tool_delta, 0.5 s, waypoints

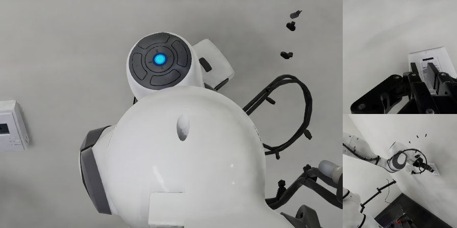R 11 766 576, 8 89 44, -98 -1 19, 21. Camera 963, 0 80 60, 100 0 0

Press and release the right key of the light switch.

R523492445500502498567
